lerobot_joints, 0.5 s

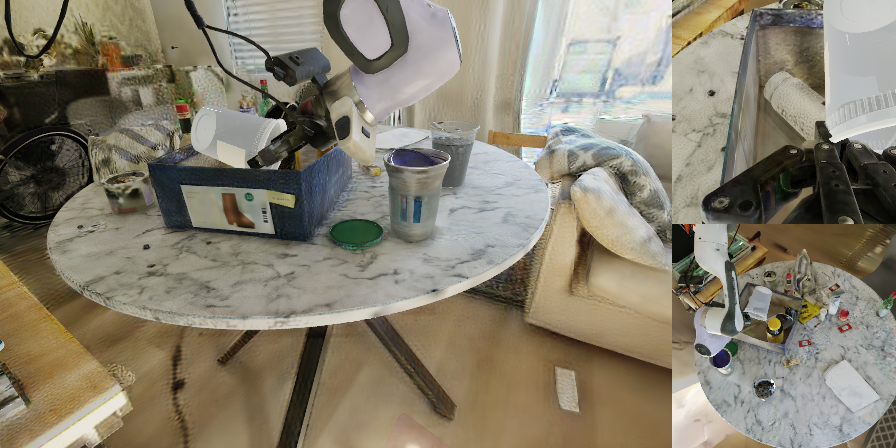R joints -14 52 -32 -83 46 68 12, 466 -182 106, -31 82 -49, 93 36 1, 6. Camera 92 -646 280, 69 56 -46, 61 -79 -5
{"j1.pos": -13.6, "j2.pos": 51.9, "j3.pos": -31.6, "j4.pos": -83.4, "j5.pos": 45.8, "j6.pos": 68.5, "j7.pos": 11.8, "grip.pos": 7}

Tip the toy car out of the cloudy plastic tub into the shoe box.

{"j1.pos": -14.1, "j2.pos": 52.7, "j3.pos": -31.3, "j4.pos": -81.5, "j5.pos": 45.4, "j6.pos": 68.0, "j7.pos": 12.8, "grip.pos": 0}
